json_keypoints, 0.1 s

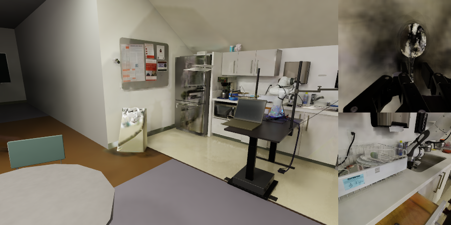R 660 -12 -126, -6 19 -98, -31 93 20, 27. Camera -3007 -694 587, 71 67 -23, 69 -73 0
{"arm": {"points": [667.4, -34.6, -8.7, 667.0, -34.0, -131.0, 652.2, 9.9, -121.6]}}

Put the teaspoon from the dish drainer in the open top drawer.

{"arm": {"points": [670.3, -34.0, -29.9, 667.7, -29.5, -151.2, 656.1, 5.3, -143.9]}}
